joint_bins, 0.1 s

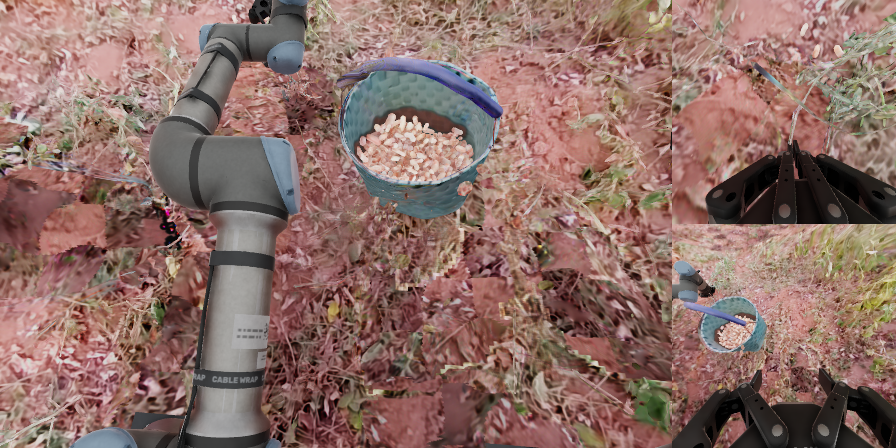R joints -71 -52 -112 -76 82 16, 373 -360 485, 51 2 -86, 2 -100 -1, 88. L joints -89 -166 -23 -61 106 -45, 984 266 59, 33 29 -90, 74 -67 5, 5. Camera 75 6 813, 47 6 -88, 8 -100 -3

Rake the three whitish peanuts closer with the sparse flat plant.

128 128 128 128 128 128 255 129 128 129 126 129 124 0
